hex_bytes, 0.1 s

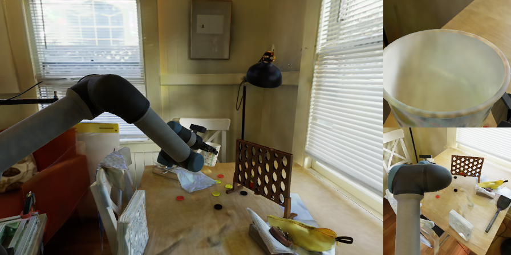R 95 368 1107, 65 53 55, 64 0 -76, 79. Camera 501, 0 21 98, 100 0 0

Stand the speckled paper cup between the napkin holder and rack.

7D98F073F6D68018B7133
